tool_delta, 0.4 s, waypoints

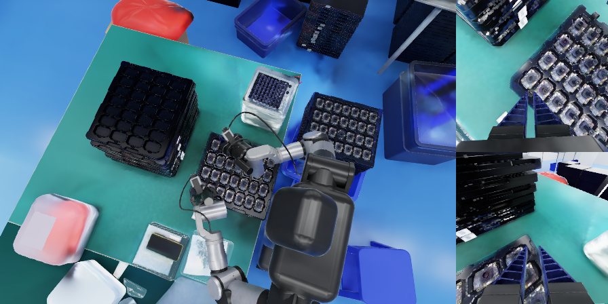R -46 1305 473, -57 50 65, 75 -1 66, 26. L -139 1309 192, -21 87 45, 90 0 43, 13. Camera 1381, -1 96 28, 100 1 0

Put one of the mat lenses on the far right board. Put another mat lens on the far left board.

R496502500500501501501 L500500500500500500493
